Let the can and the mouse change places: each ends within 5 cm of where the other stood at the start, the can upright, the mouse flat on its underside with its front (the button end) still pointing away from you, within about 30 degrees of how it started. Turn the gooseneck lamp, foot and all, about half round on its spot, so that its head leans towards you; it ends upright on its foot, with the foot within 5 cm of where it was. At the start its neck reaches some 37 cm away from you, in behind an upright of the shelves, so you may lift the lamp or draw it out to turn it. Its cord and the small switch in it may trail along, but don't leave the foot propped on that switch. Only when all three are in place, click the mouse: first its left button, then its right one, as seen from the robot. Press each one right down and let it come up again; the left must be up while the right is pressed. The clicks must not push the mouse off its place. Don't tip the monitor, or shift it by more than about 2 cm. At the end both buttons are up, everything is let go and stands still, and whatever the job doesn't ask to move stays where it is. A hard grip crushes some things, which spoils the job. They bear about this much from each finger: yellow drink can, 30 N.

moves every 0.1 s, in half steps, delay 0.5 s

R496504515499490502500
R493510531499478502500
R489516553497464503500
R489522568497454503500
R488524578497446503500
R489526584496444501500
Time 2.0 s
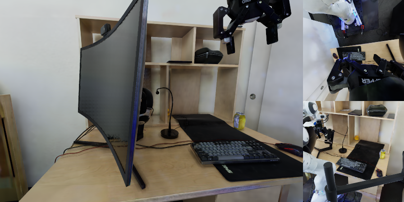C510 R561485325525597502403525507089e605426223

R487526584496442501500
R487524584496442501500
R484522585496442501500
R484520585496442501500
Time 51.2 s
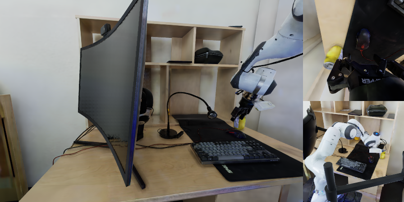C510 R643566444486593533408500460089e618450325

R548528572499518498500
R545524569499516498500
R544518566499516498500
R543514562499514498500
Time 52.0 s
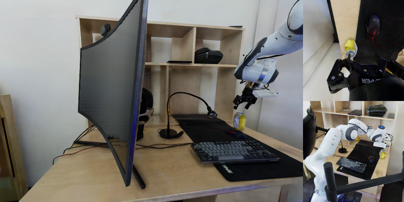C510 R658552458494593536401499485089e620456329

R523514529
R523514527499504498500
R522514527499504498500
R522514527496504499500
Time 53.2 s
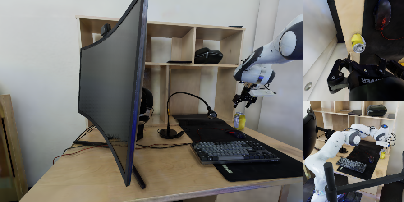C510 R665553468498593537400499497089e623470335

R502498507
R501494504
R499494502
R498496499
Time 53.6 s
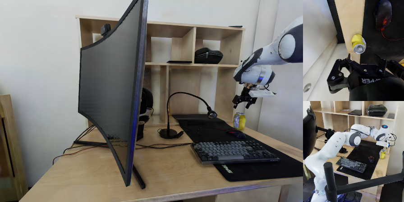C510 R666554468498593536400499497089e623472335

hold
hold
hold
hold
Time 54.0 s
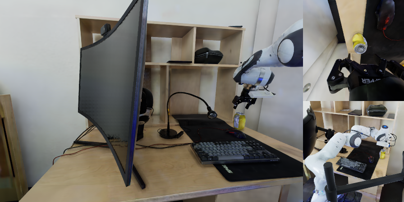C510 R666555469498593536400500496089e624474336

hold
hold
hold
hold
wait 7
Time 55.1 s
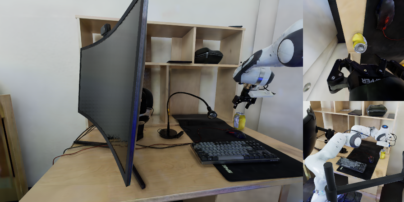C510 R666555469498593536400500496089e624474336

R500504500502508499500
R502512501502514499500
R506528502502522499500
R508542500501528498500
R510556503501524498500
R509566505501516496500
R508554508503510497500
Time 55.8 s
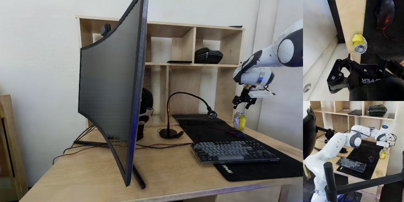C510 R666556469499593536400499499089e623474336

R510544509504506495500
R509534511504502495500
R507524512
R505518512
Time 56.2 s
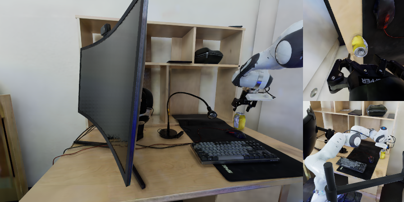C510 R667561468502594535400498509089e622475337

R505512512
R504508514
R504506514
R504504514
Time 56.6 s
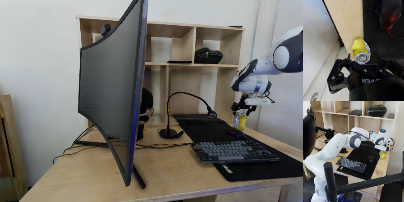C510 R667567468503594535401499512089e622478338

R504504514503500497473
R504504514503500497473
R503504511503500497475
R503504511502500499485
